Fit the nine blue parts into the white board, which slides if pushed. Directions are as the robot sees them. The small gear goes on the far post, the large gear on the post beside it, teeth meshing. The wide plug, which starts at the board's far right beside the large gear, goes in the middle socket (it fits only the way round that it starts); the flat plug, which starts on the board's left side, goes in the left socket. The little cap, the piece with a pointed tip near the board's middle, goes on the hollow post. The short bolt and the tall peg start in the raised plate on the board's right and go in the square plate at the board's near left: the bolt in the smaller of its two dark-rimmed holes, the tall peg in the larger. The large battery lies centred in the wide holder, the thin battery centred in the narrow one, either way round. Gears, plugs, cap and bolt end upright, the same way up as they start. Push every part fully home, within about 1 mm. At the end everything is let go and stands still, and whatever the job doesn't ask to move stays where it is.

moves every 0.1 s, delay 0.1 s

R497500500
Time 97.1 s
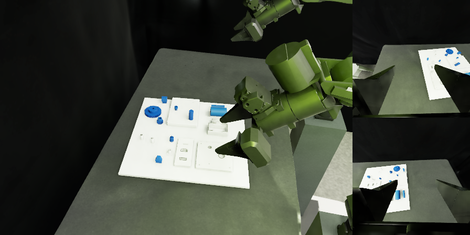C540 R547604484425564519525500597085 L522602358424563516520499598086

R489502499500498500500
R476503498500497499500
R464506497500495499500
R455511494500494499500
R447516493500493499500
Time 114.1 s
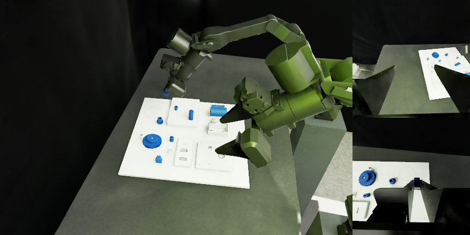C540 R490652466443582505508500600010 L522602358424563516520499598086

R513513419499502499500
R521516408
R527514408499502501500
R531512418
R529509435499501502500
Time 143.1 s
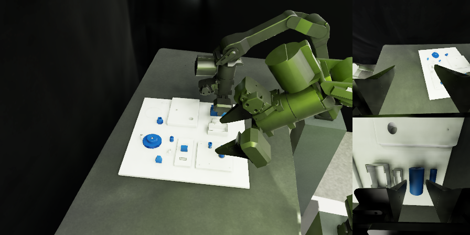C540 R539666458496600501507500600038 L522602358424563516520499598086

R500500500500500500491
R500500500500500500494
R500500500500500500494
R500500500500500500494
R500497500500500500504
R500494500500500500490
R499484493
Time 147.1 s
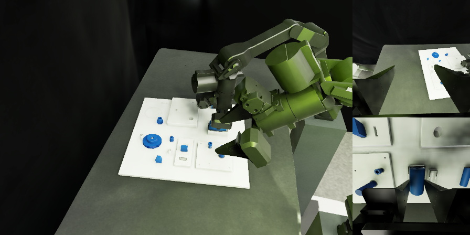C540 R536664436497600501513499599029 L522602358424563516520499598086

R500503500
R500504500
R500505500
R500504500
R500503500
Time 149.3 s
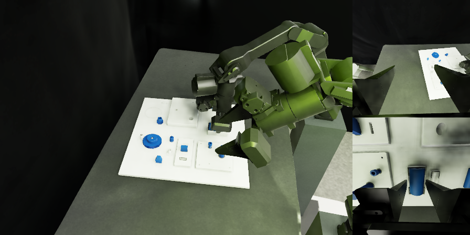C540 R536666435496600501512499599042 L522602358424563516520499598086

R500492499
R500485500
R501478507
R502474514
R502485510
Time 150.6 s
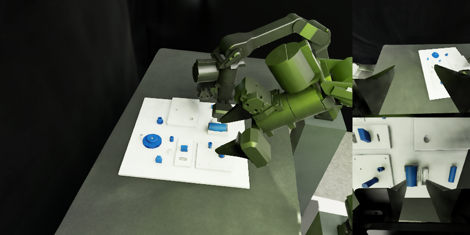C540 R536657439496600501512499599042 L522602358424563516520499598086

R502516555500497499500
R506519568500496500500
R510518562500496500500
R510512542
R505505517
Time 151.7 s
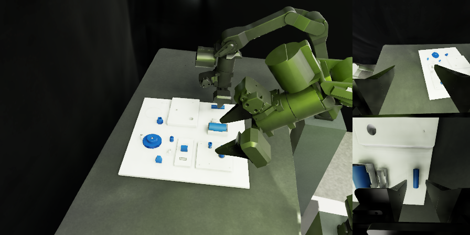C540 R540665468496600500507500600042 L522602358424563516520499598086

R499503501501500501483
R499505500500500500492
R500504500500500500509
R500504500
R500505500
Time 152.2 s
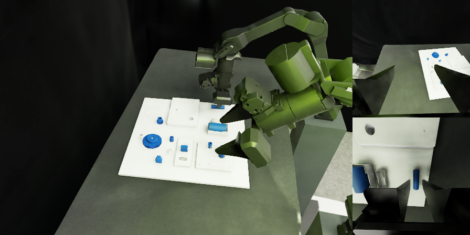C540 R539667468496600500507500600025 L522602358424563516520499598086

R499504500
R500504500
R501502500
hold
hold
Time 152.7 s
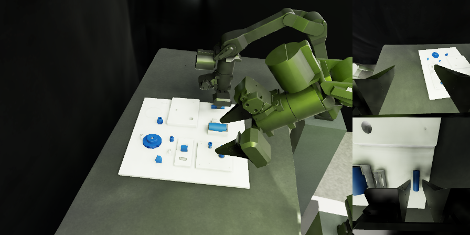C540 R539668468496600500507500600025 L522602358424563516520499598086

hold
hold
R500500500500500500482
R500501500500500500482
R500500500500500500495
hold
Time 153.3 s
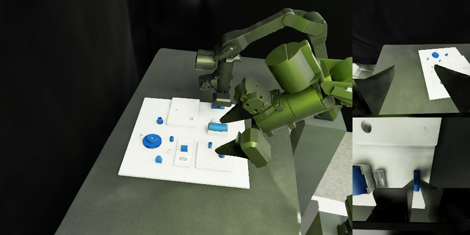C540 R539668468496600500507500600011 L522602358424563516520499598086

hold
hold
R500497501
R500494501
R500492497
R500490495
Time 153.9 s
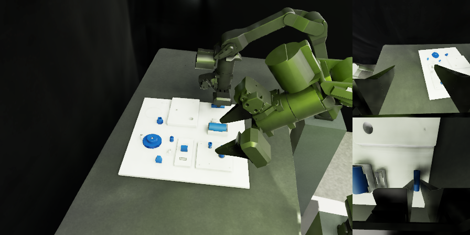C540 R539666468496600500507500600011 L522602358424563516520499598086

R500494496
R500497499
hold
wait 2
R498497487
R496490459500503500500
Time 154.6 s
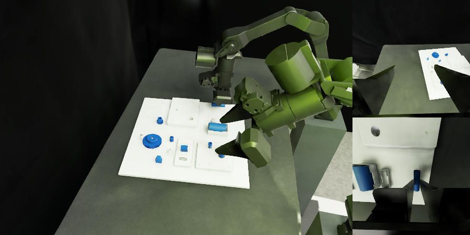C540 R539664466496600500507500600011 L522602358424563516520499598086

R497485436499505501500
R500487444499504501500
R501494474
R500499496
hold
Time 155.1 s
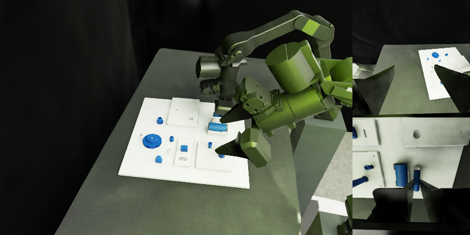C540 R538660446495600500512500599011 L522602358424563516520499598086

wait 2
R500502501
R500504500
R500505501
R501505500
R500504500
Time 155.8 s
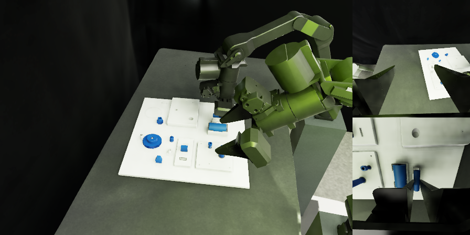C540 R538661446495600500512500599011 L522602358424563516520499598086

R500505500
R500505500
R500505500
R500505500
R500505500
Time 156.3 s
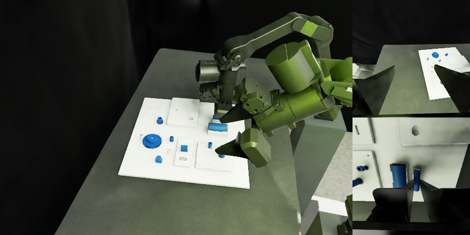C540 R538663446495600500512500599011 L522602358424563516520499598086

R500504500
R500504500
R500505500
R500505500
R500504500
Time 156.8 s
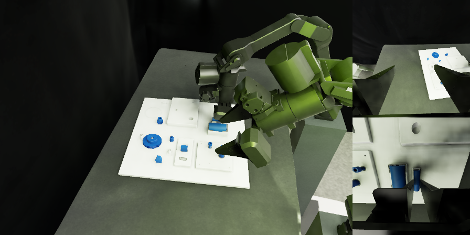C540 R538666446495600500512500599011 L522602358424563516520499598086

R500504500
R500505500
R500505500
R500504500
R501504500
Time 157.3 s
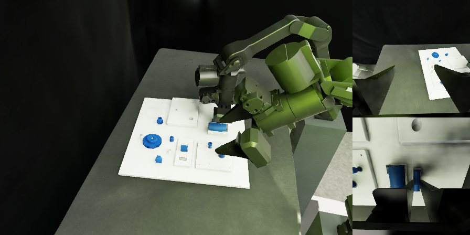C540 R538668446495600500512500599011 L522602358424563516520499598086

R500504500
R500505500
R500500500
R500500500
hold
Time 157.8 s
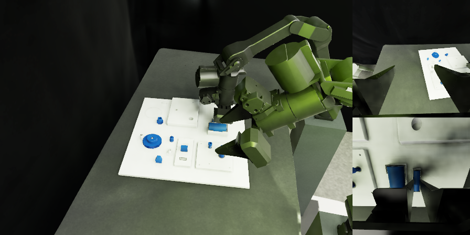C540 R538668446495600500512500599011 L522602358424563516520499598086

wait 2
R500499500
R500499499
R500500500500500500513
R500500500500500500513
R500500500500500500509
hold
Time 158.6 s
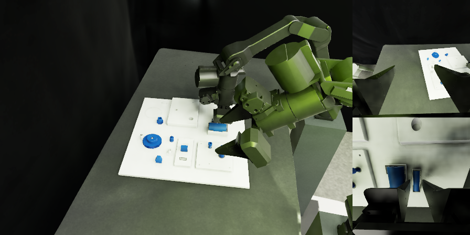C540 R538668446495600500512500599023 L522602358424563516520499598086

hold
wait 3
R500498500
R501495499
R502478502500500502500
R504462503500500504500
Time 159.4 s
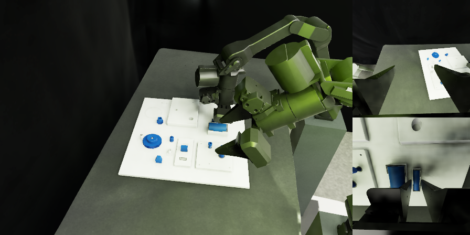C540 R538666446495600500512500599021 L522602358424563516520499598086

R507452511501500509529
R510452519502500511529
R515456530502500513536
R519460536502500514518
R515475528501500510527
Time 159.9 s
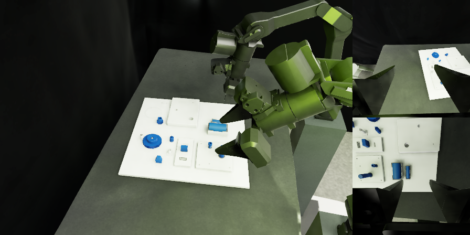C540 R544642457475597502512501599073 L522602358424563516520499598086

R508487517501500506514
R506494511501500504509
R505494511501500504500
R505495509500500503500
R505495509500500503500
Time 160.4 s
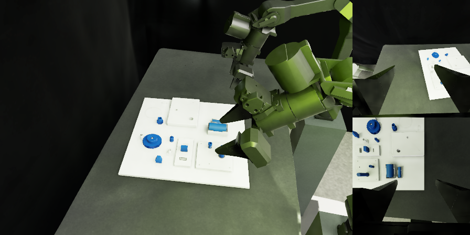C540 R547637464467594504512500599086 L522602358424563516520499598086

R504495507
R503496507500500502500
R503496506500500502500
R503497505500500502500
R502497504
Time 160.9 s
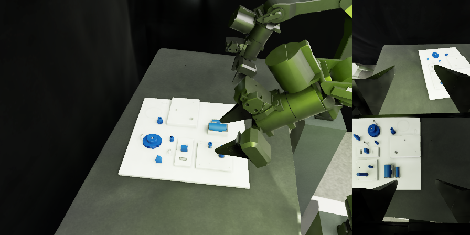C540 R549635467464593504512501599086 L522602358424563516520499598086

R502498504500500502500
R502498504
R502498504
R502498503501500501500
R502499503
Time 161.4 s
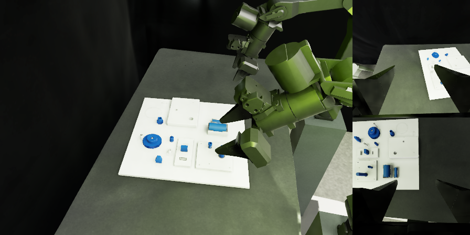C540 R550634469462592504512501599086 L522602358424563516520499598086

R502499504500500502500
R502499504
R503498504
R503498503500500501500
R502498504
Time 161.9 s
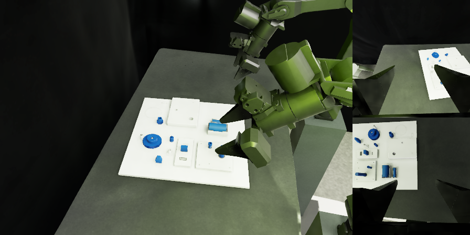C540 R551633471460591504512501599086 L522602358424563516520499598086

R502498504501500502500
R502498504
R501500502
hold
hold
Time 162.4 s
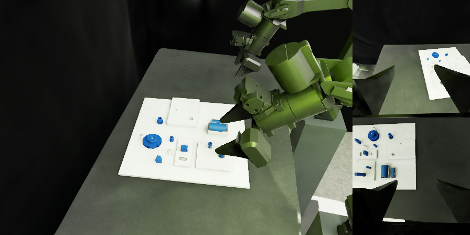C540 R552632472458591505512500599086 L522602358424563516520499598086

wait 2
L498501501
L491504506500500498500
L482509512501500495500
L473515518501499492500
L467521523500499490500
L463529529500499489500
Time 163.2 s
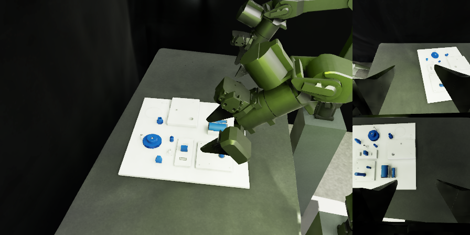C540 R552632472458591505512500599086 L514606363429569516519497598086

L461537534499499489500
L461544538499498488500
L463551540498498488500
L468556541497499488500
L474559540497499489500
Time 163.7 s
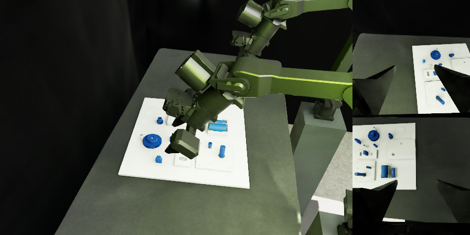C540 R552632472458591505512500599086 L493631383446583512516496599086

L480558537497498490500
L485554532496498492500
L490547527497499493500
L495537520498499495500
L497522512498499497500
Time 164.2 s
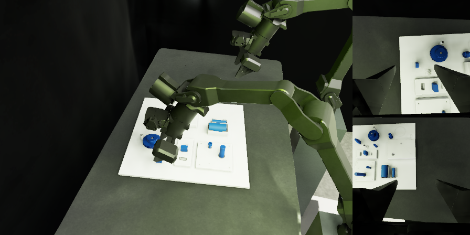C540 R552632472458591505512500599086 L487655398458590507514500599086

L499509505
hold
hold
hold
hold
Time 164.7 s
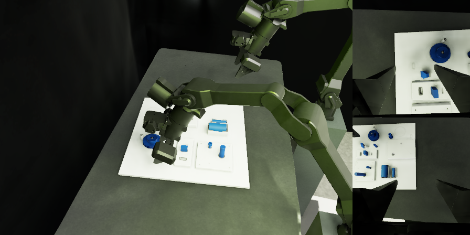C540 R552632472458591505512500599086 L487659400459591505513501599086

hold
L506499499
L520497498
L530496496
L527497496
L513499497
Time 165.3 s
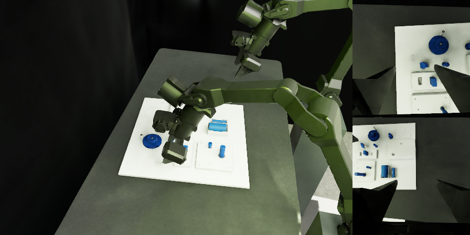C540 R552632472458591505512500599086 L496657399459591505514501599086

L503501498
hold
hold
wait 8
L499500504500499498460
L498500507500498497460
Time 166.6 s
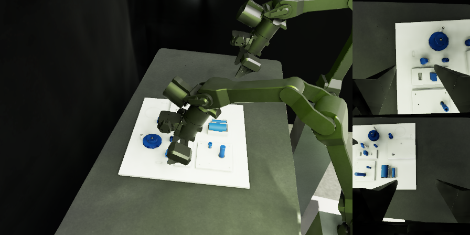C540 R552632472458591505512500599086 L496657398460591505513501599072

L497501508500497497460
L498501505500498498472
L498501505500499499494
L498502505500498498500
L498502506500498498500
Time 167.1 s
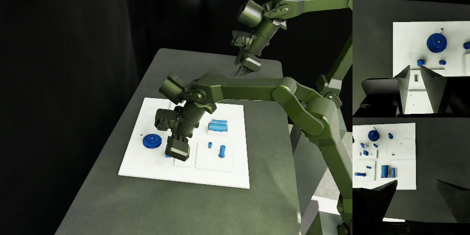C540 R552632472458591505512500599086 L495658401463593503510500600022

L498502505500498498500
L498501504
L499501503500499499500
L498501503500499498500
L498501504
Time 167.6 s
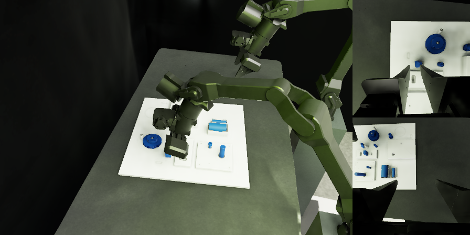C540 R552632472458591505512500599086 L495658403465594502507500600022

L499502504500499498500
L499503504500498498500
L499502504
L499501504
L499502504499499499500
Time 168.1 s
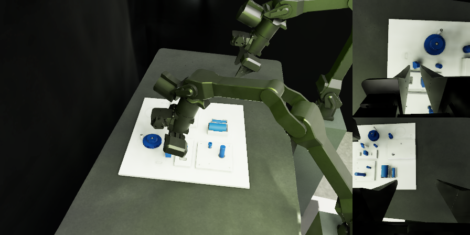C540 R552632472458591505512500599086 L494659405467595501505500600022

L499503503
L499503503500499498500
L499502502
hold
hold
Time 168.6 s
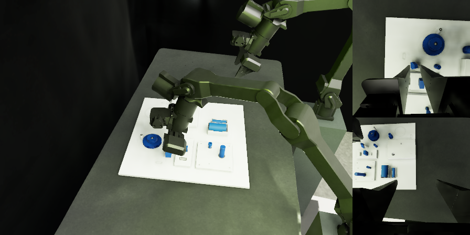C540 R552632472458591505512500599086 L494660407469595501504501600022

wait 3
L499502500
L499503500
L499504500
L500505499499499500500
L500505499
L500506499
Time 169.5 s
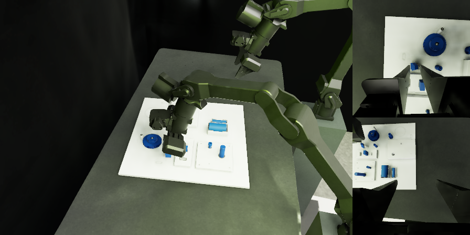C540 R552632472458591505512500599086 L493662406469595500503501600022

L500505500
L500504500
L500503500
L501504500
L501503500
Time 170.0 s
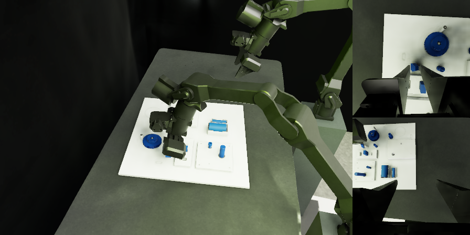C540 R552632472458591505512500599086 L493664406469595500503501600022

hold
hold
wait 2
L500500498
L500499498501501501500
L499499496
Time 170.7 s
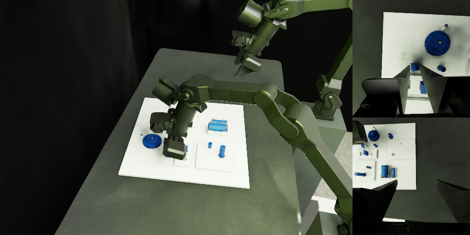C540 R552632472458591505512500599086 L494665406469595500503501600022

L499499496
L499498496
L500498496
L500499498500500500495
L500500499500500500495
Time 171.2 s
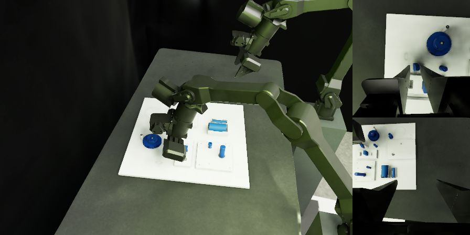C540 R552632472458591505512500599086 L493664404469595500503501600021

L500502500
L500502500
L500503500
L500502500
hold
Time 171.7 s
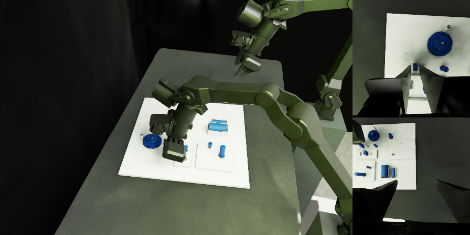C540 R552632472458591505512500599086 L493664404469595501503501600017

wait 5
L500500500499500500483
L500499499499500500483
L500499500500500500493
L500500500500500500494
L500500500500500500494
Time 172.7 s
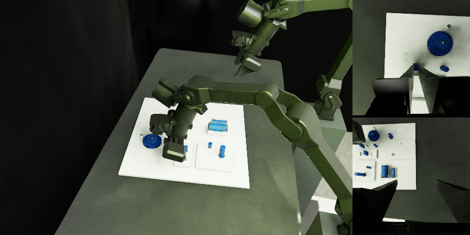C540 R552632472458591505512500599086 L493665404469595500504501600006

L500497499
L500494500
L503491500
L505489499
L504494499
L501498500
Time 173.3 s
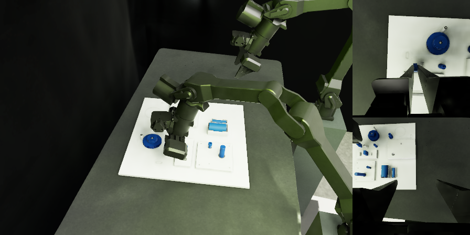C540 R552632472458591505512500599086 L494661404469595500504501600006

hold
hold
L503500499
L510500498500502500494
L518500496500504500494
L523500494500505500494
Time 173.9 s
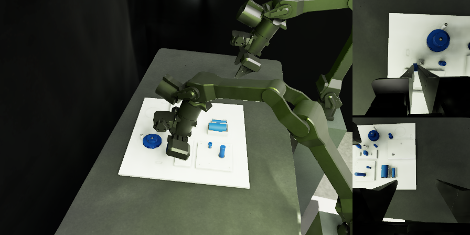C540 R552632472458591505512500599086 L497661403469595501505501600006

L523500493500505500494
L516501495501503500494
L507500498
hold
hold
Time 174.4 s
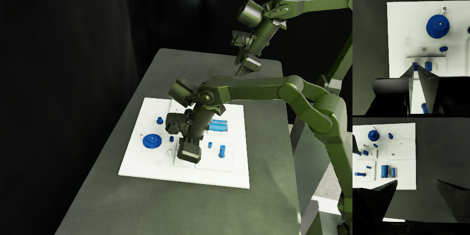C540 R552632472458591505512500599086 L505661401469595503511500599006

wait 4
L501502500
L501504499
L501504499
L500503499
L500502501
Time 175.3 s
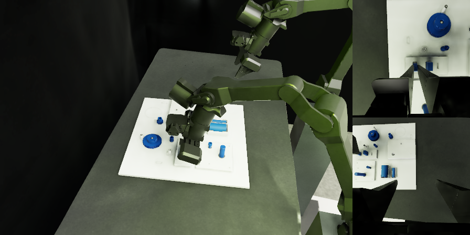C540 R552632472458591505512500599086 L505662401469595503511500599006

L500502500
L501503499
L501503500
L501503500
L501504500
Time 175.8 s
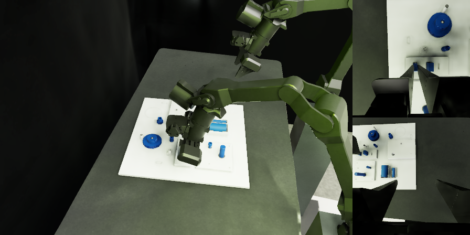C540 R552632472458591505512500599086 L505663401468595503511500599006

L500506500
L499505501
L499505500
L500505499
L501505500
